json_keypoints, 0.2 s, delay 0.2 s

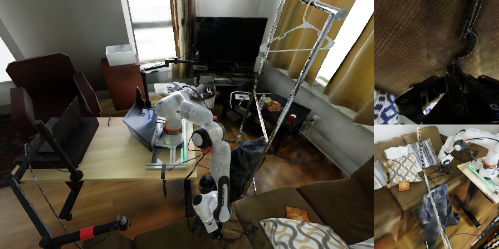R 286 -576 59, 43 -30 -85, 53 84 -3, 6. Camera 67 -930 1342, 2 74 -67, 100 -3 0
{"arm": {"points": [233.6, -540.5, 160.7, 278.6, -587.3, 59.0, 292.4, -565.5, 58.3]}}

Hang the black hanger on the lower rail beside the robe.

{"arm": {"points": [234.8, -503.8, 242.1, 279.8, -547.3, 139.2, 290.5, -530.4, 138.7]}}
